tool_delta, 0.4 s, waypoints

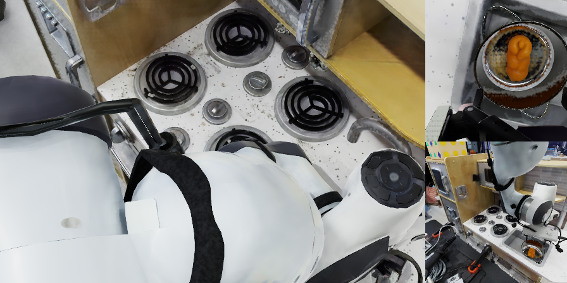R 211 913 260, 6 100 4, -82 3 57, 84. Camera 950, 0 89 45, 100 0 0

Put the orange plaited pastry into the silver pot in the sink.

R518509447498501501499
